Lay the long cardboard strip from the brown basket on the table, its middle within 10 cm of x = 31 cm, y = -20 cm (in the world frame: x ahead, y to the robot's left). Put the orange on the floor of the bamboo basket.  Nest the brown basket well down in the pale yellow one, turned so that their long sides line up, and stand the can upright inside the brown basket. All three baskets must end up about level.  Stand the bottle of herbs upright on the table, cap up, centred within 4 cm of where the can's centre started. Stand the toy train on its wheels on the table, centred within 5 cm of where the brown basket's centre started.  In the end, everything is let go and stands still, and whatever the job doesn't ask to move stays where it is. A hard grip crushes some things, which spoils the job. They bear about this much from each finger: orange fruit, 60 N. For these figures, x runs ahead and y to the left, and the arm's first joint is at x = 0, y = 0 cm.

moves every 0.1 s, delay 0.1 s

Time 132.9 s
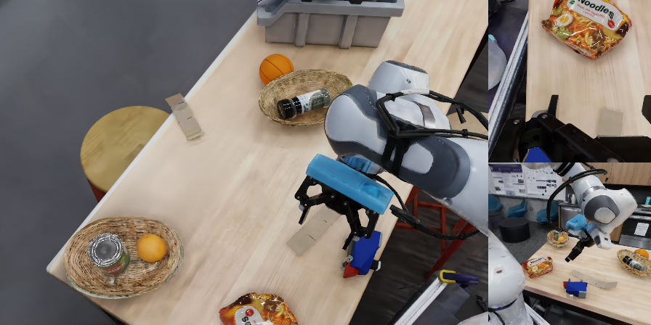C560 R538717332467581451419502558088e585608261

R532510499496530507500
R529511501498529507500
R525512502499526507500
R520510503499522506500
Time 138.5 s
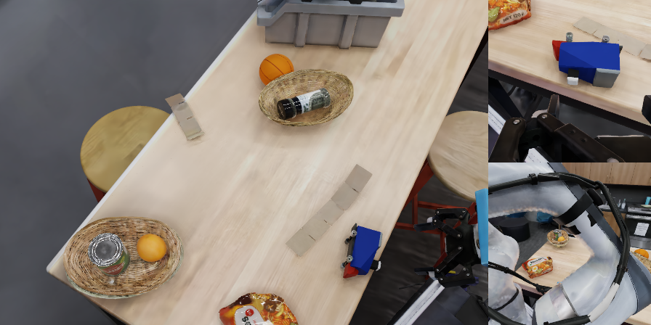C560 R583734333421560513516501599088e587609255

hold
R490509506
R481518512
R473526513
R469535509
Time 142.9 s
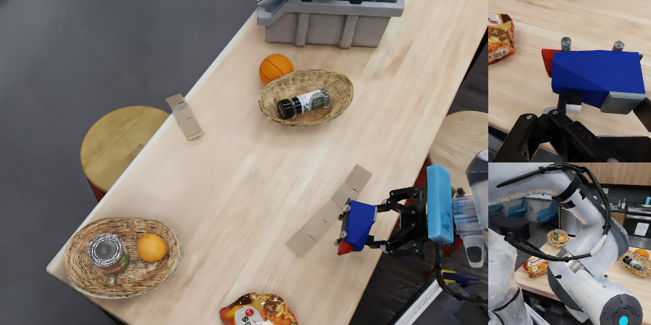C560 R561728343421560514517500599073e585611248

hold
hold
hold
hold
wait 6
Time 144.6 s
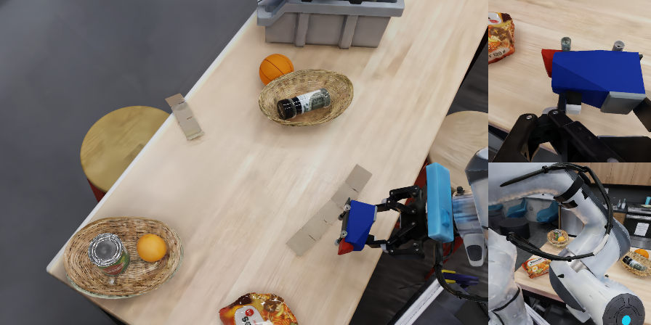C560 R562729343421560512516500599073e585610249

R490489504498482486490
R481489509499479484490
R470492512499478483490
R465496514500478483490
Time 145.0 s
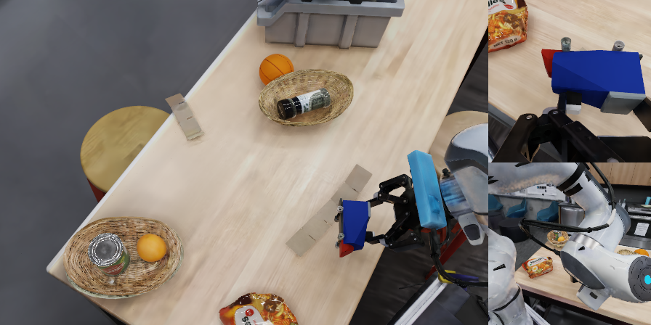C560 R558726344429570498498500600073e584610251

R464501515501479482490
R466504518502479482490
R467506520503479482490
R467506521504479482490
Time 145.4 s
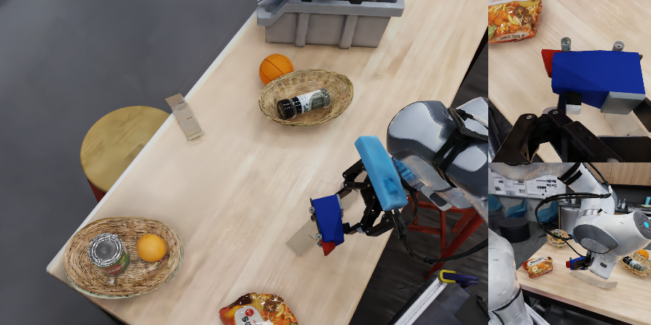C560 R546724347444581483474502597073e582608256

R467506523505479482490
R467505523507479483490
R466505524508479484490
R465504524509480484490
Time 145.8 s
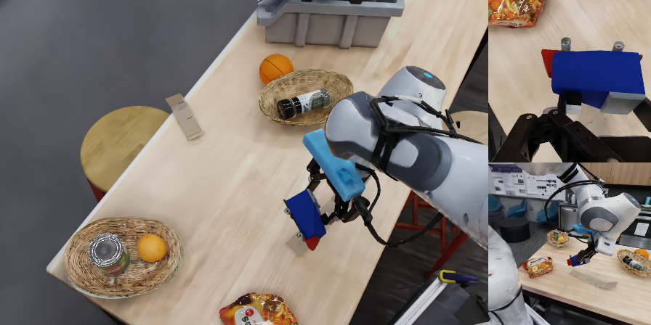C560 R535725352464590476453504588073e578607264

R465504525509480485490
R464504525510479485490
R463504526511479486490
R463504526512479487490
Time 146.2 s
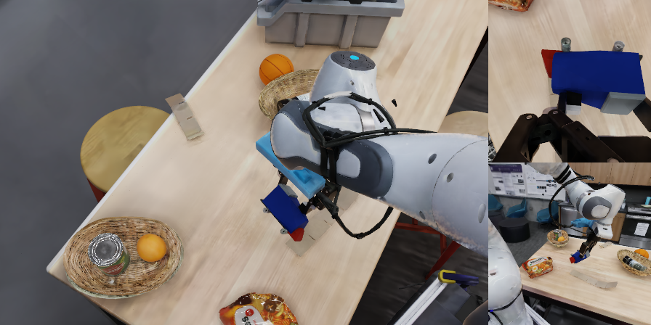C560 R524725357484596479435506575073e573607271

R462504526512479488490
R461503525513479489490
R460503525514479490490
R460503525514479491490
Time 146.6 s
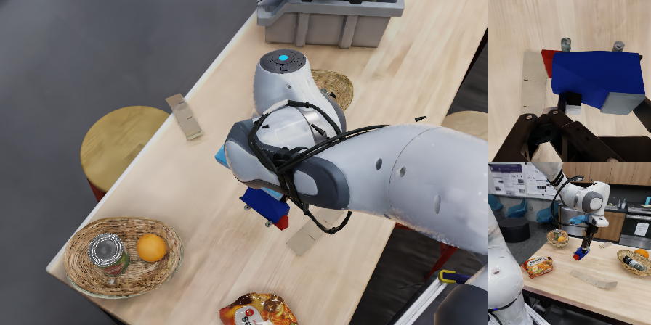C560 R513725363501599489420508559073e567608277

R459503525515479491490
R459502525515478492490
R458502524516478493490
R457502524516478494490
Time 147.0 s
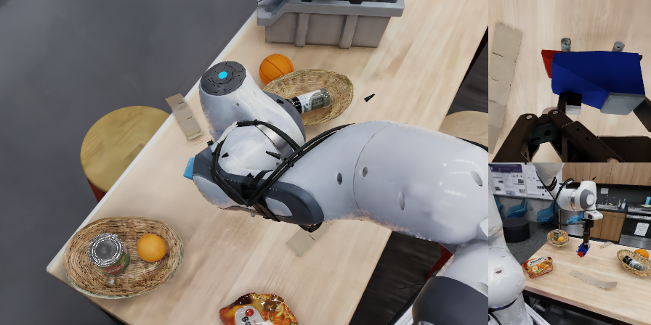C560 R502725369513599506409509541073e563609282

R457503523516478495490
R456503523516478496490
R456503522516478498490
R456502522516478498490
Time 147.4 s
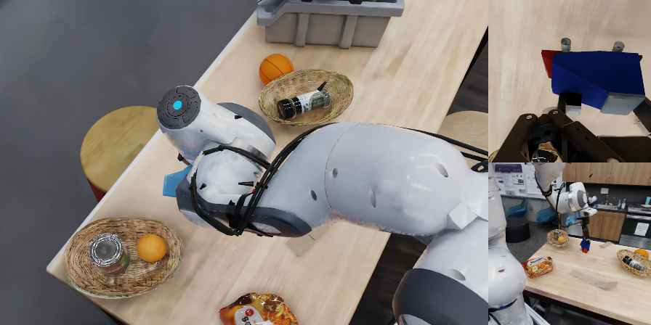C560 R490725375516595526403510521073e558610286

R455502521516478499490
R455502521517477500490
R454502520517477501490
R454503519516477502490
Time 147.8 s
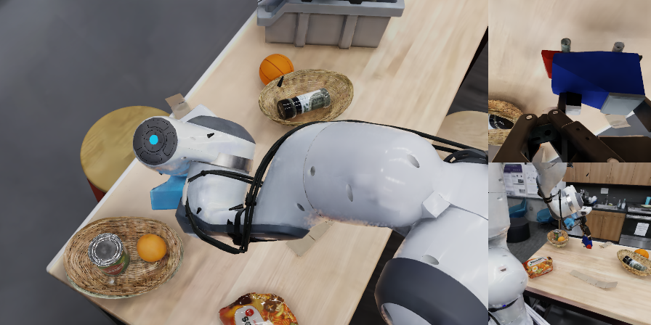C560 R477725381510588546401511501073e554612290

R461503515516477503490
R468503512516477504490
R480510507513480504490
R489518502509483504490
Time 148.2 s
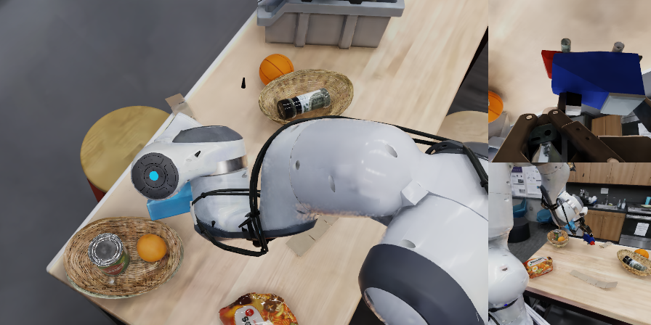C560 R467725387497578562402511481073e552614294

R495523497504489503490
R498524493501493502490
R498522491499496501490
R497517491498496501490
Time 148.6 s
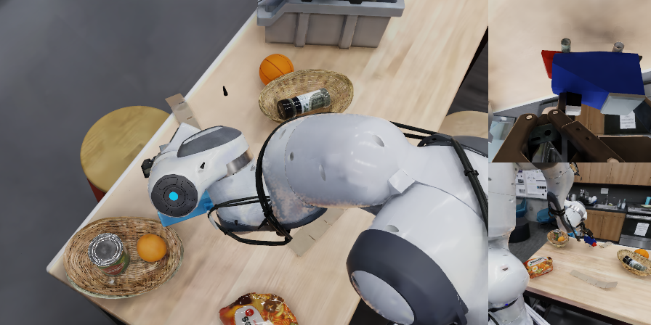C560 R465730389490573567404511473073e550616297

R497514492498497501490
R498510494498497501490
R498510495499497501490
R498511495499497501490
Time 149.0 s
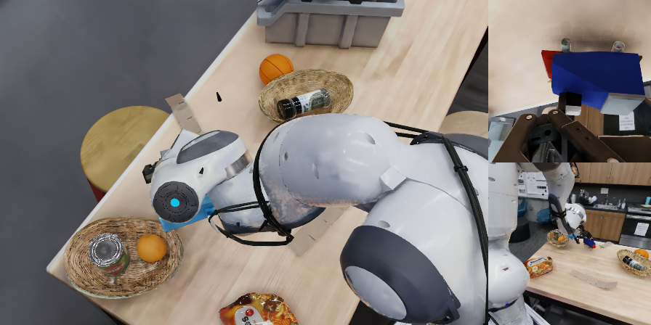C560 R465733388490573567404511473073e549617299

R497512495499497501490
R497510495498497501490
R497507495498497501490
R497505496498497501490
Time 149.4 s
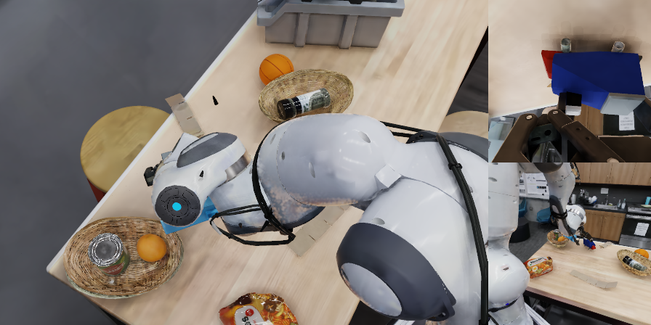C560 R465736388489573567404511473073e548617299

R497503495498497501490
R497503495498497501490
R497503495498497501490
R498503496499497501490
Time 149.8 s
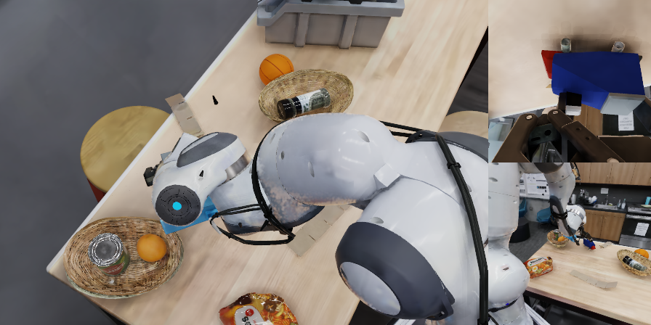C560 R465736388489573567405511472073e548618300

R499503497
R500502498
R501501498
hold
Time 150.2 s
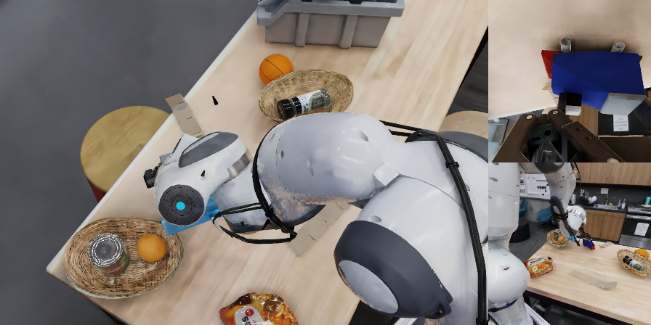C560 R464737387487574566405510470073e548618300

hold
hold
hold
hold
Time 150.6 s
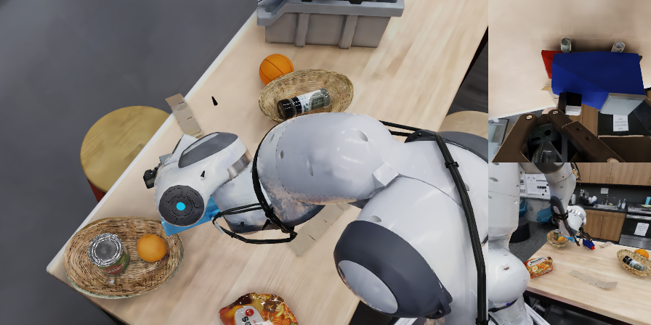C560 R464737387486574566405510470073e548618300

hold
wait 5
R501499500500501500515
R501499500500501500515
R501499500500500500515
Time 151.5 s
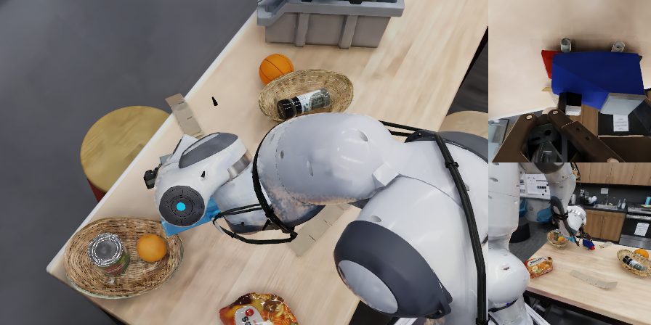C560 R464737387486574566405510470077e548618300

R501499500500500500508
hold
hold
hold
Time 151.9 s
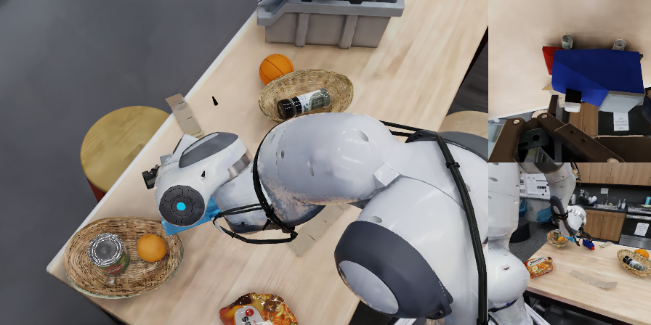C560 R464737387486574566405509470088e548617299

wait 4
R501493494
R502487489
R507476481500502500500
R511467474499504500500
R521471486499511499500
R530478501499517498500
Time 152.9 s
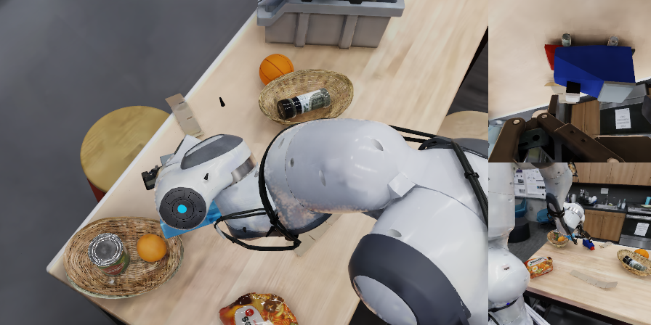C560 R466731383487574566404507473088e551615295

R537488515499522498500
R538497522498524498500
R537501526497525499500
R536501529497526500500
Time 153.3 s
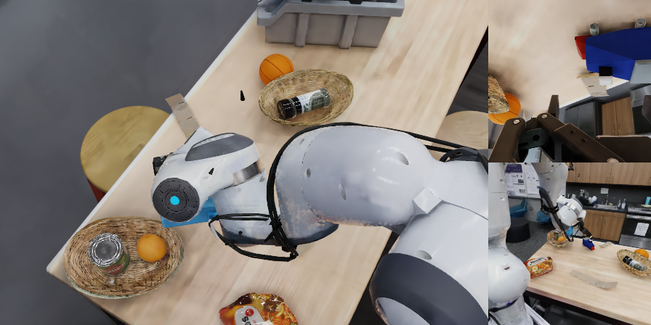C560 R476726386501574567400507494088e554612291

R533500531498527501500
R530500533498527501500
R528502533498527501475
R527504533498527502475
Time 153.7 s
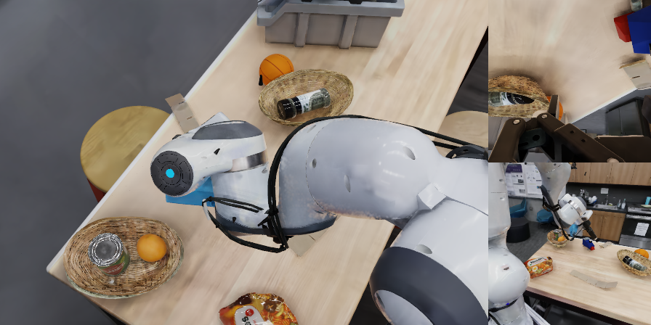C560 R489724394518575564402506520086e555613292

R526506534498527502479
R526507534497528502489
R526507534497528502500
R525507534497528502500
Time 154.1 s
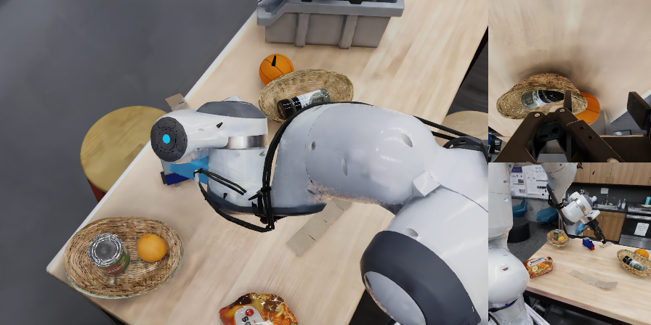C560 R499723402532576557411504545063e553614295

R525507534498528502500
R525508534498528502500
R525508534498528502500
R525509534498528502500
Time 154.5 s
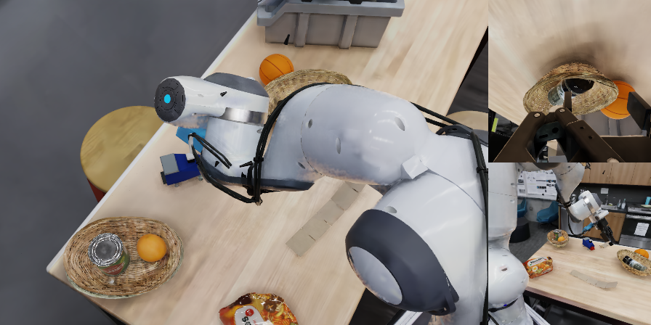C560 R510722411544577546426502568063e552617301

R514510525498520502500
R512510523498518502500
R510510520498518501500
R511508519497518501500
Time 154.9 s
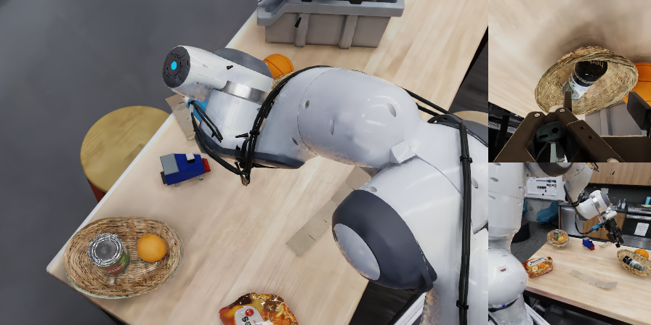C560 R518722418552577537442499581063e550620307

R505509515497513501500
R504510514497511501500
R503510512497511501500
R503510511497511501500
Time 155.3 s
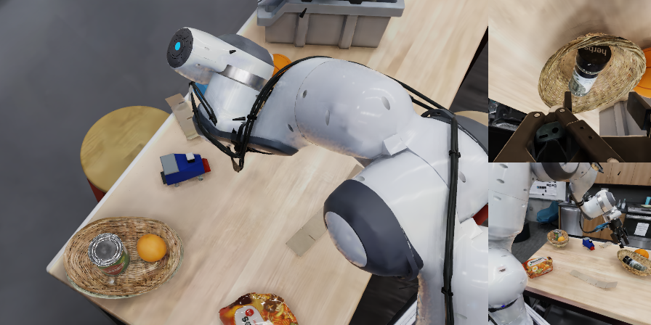C560 R522721422555577531452499588063e549623310

R502509510497510501500
R502509510497509501500
R501510509497508501500
R501510508497508501500
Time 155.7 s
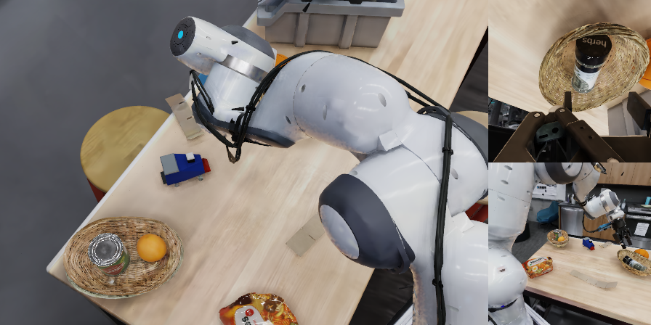C560 R525721424557578527459498591063e548625313

R500510507497508501500
R498510505497506501500
R496510504497504501500
R495511502497503501500
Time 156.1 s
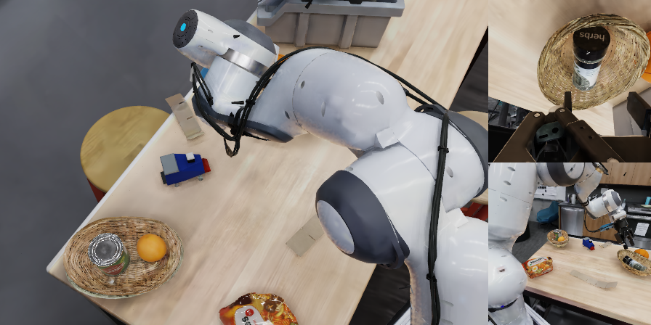C560 R526721426558578525464498593063e547626314

R495510501496503501500
R495510501496503501500
R495510501496503501500
R495509502497502501500
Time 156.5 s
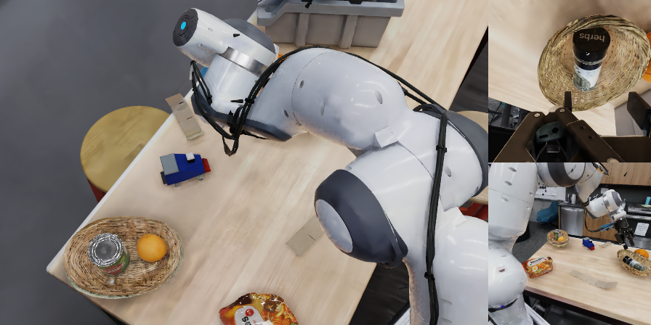C560 R526722426558578523465498594063e547627315

R496507502
R497503502
R499500501
R500498500
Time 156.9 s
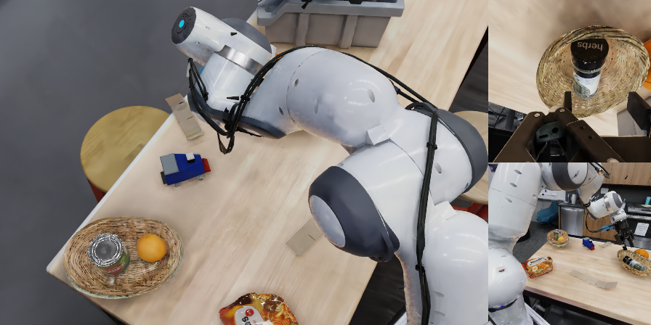C560 R525724427558579520467500595063e546629317

R501497499
R501498498
R501499498
R501499497
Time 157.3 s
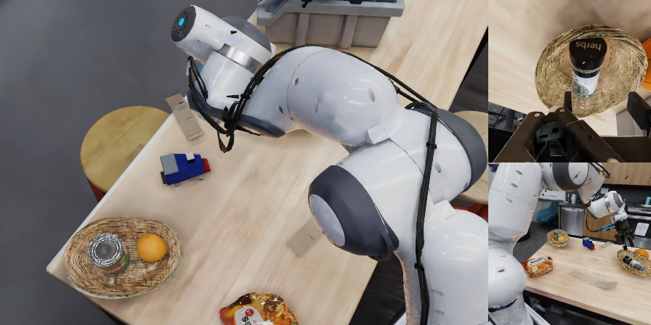C560 R525724427558579520467500594063e546629317

R501499498
R501499498
R501499498
R501499498
R501499498
R501499498
R501499498
R501500497
R501500498
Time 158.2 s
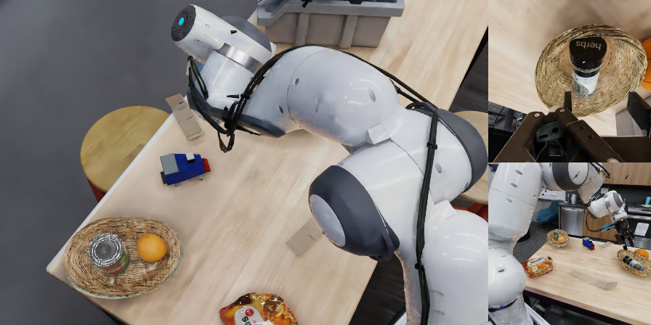C560 R525724427558579520467500594063e546629317

R501500498
hold
hold
hold
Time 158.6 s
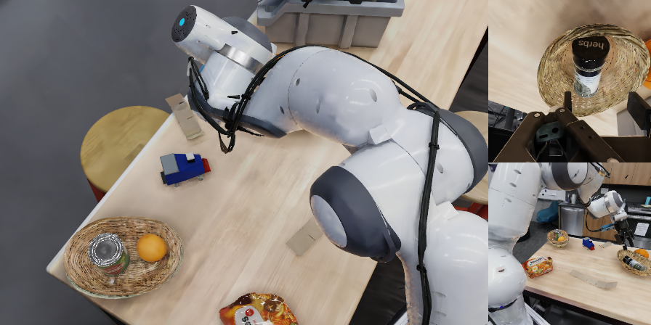C560 R525723426558579520467500594063e546628317

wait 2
R507512504500499500500
R515523507
R522533510501498500500
R527539514501497500500
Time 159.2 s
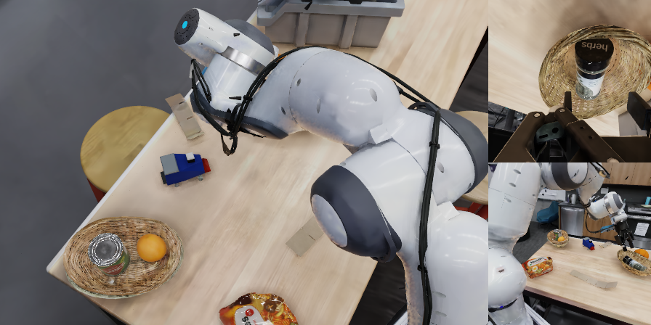C560 R527726426558579520466501594063e547628317

R526539516501497499500
R524535516502498499500
R518529515502498498500
R514523514502498498500
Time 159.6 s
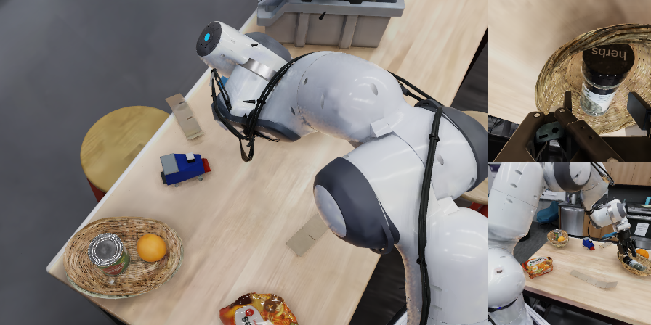C560 R535736427557580519466502594063e548630319

R510519513503498498500
R509516513503498499500
R508514512503499499500
R508513511503499499500
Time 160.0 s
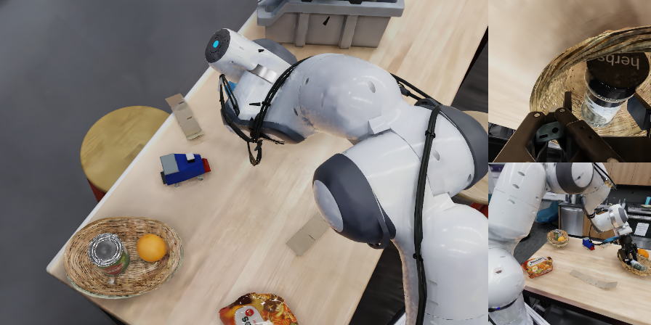C560 R538741428557580519465502594063e548631321

R506510510503499498500
R504508510503499498500
R502506510503499498500
R501505510503499499500
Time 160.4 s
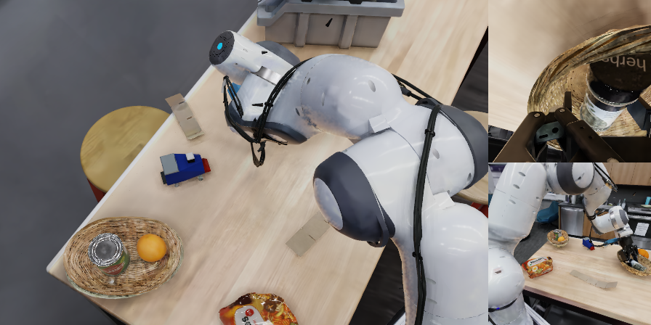C560 R540743429557580519465502594063e549631322

R501505510503499499460
R501505509503499499460
R502505508503500499460
R501504506502501499460
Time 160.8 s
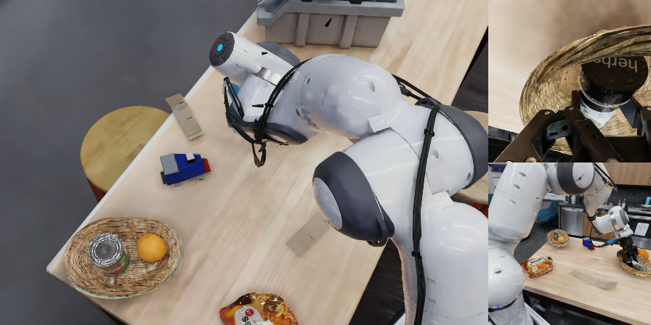C560 R540743430557580521464501593048e548632322

R500504504501501499460
R500504504501501500460
R500504504501501500460
R500504504
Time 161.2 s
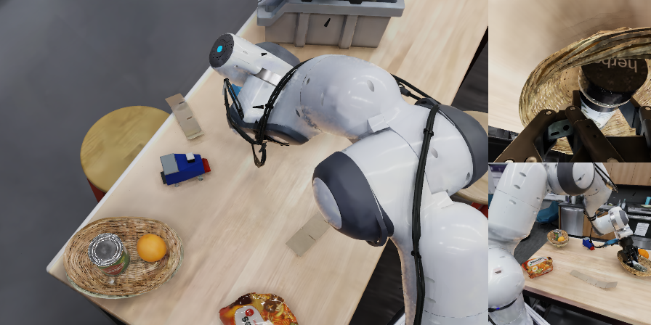C560 R540743430557579522464500593047e548632322

R499504503
R499504502
R499504501
R493488498
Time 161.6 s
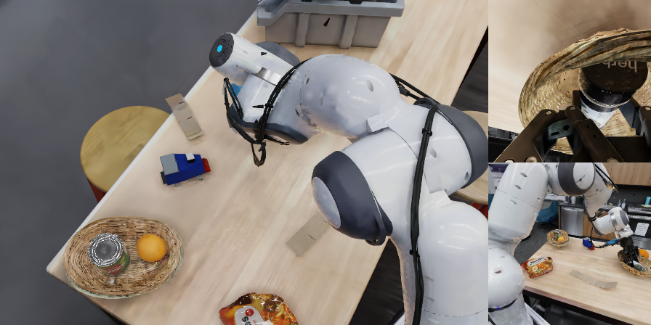C560 R540743431557579522464500593047e548632322

R487473495
R486457494
R487442492
R491431489
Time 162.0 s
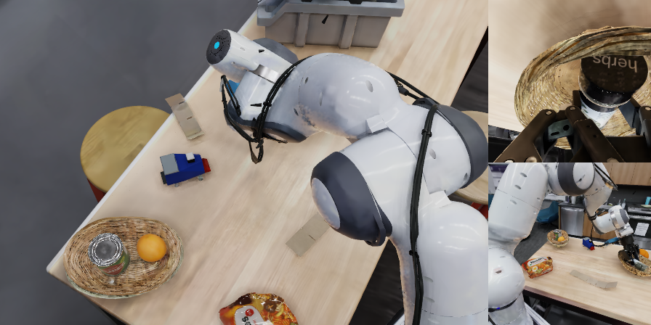C560 R538740433557578524464498593047e548632322

R495426487497500500490
R497443485496499500490
R498462484495499501490
R498479484495499501490
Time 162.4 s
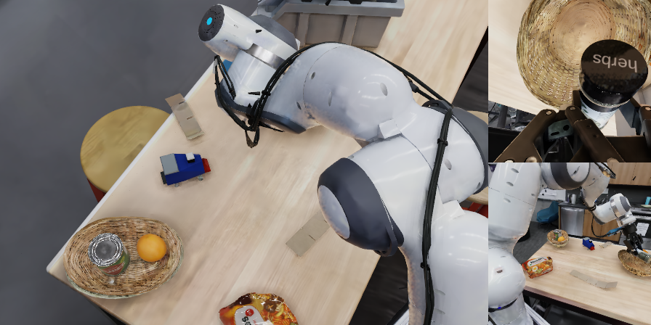C560 R537724434558578525465496594047e549628318

R498488484494499500490
R498490484495499500490
R498490484495499500490
R497489487496499501490
